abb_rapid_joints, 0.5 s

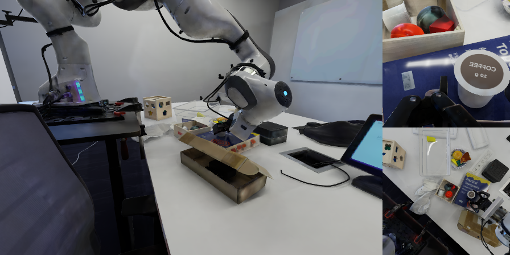R joints -50 75 17 -70 24 104 35, 536 -203 68, 0 83 -56, 100 0 0, 63. Camera 143 -812 315, 36 88 -31, 93 -38 0
MoveAbsJ [-49.6,74.8,16.7,-70.5,24.3,103.8,34.6], vmax, fine, tool0;
g_MoveTo 63.3;

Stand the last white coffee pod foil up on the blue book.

MoveAbsJ [-51.8,65.3,16.8,-75.0,24.8,98.8,36.5], vmax, fine, tool0;
g_MoveTo 63.8;
